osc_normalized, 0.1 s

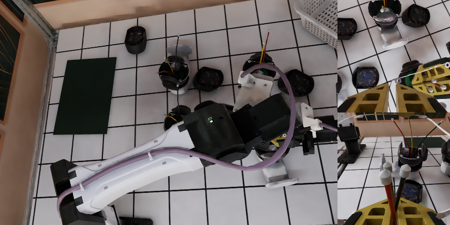R 231 -85 146, -4 98 -19, 100 4 0, 1. L 240 -40 228, 55 -15 -82, -27 -96 0, 4. Camera -10 -20 877, 36 22 -91, 8 -98 -20

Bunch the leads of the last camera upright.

[0.000, 0.000, 0.000, 0.000, 0.000, 0.000, 1.00, 0.001, -0.002, -0.029, -0.004, -0.002, 0.000, 1.00]
